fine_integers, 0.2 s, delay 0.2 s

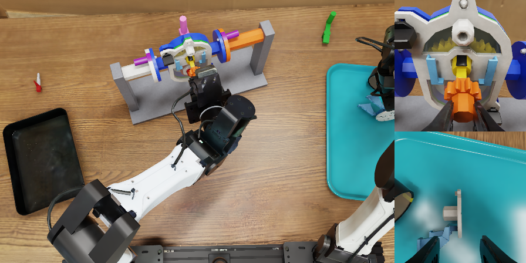R 367 -454 130, -3 -50 -86, -100 -5 6, 35. L 393 47 222, 93 27 -26, 28 -96 2, 17. Camera 30 42 908, 33 2 -94, -2 -100 -2
36726,-45390,12973,19693,-18481,4699,3471,39286,4744,22194,-23429,-3554,-18062,1709

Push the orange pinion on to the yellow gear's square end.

36731,-45392,12978,19693,-18480,4703,3514,39209,4824,22045,-23450,-3362,-17814,292
